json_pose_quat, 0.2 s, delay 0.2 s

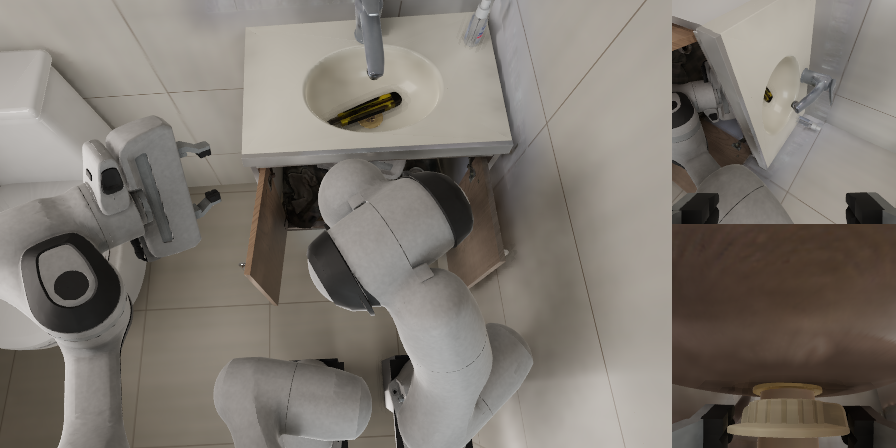R 566 -29 341, 84 -23 50, -26 -97 0, 57. L 311 238 640, 51 -79 -34, 52 -3 85, 66. Camera 29 56 1199, 33 0 -94, -5 -100 -2
{"right": {"position": [0.566, -0.029, 0.341], "rotation": [0.113, 0.497, -0.068, 0.858], "gripper": 0.057}, "left": {"position": [0.311, 0.238, 0.640], "rotation": [0.572, 0.717, 0.395, 0.040], "gripper": 0.066}}

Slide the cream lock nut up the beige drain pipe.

{"right": {"position": [0.567, -0.029, 0.350], "rotation": [0.169, 0.498, -0.096, 0.845], "gripper": 0.016}, "left": {"position": [0.311, 0.239, 0.640], "gripper": 0.069}}
